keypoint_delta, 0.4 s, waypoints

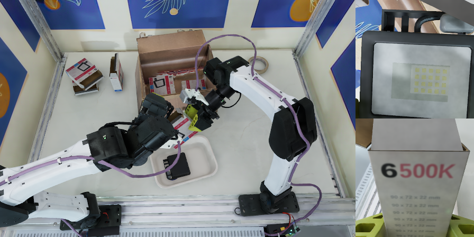R 33 732 409, -69 56 -45, -31 33 89, 37. L -89 625 388, 5 46 89, -46 80 -39, 91. Camera 942, -1 86 51, 100 1 0

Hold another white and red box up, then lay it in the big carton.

R502499500495506512500495492 L510532496508485507490517493
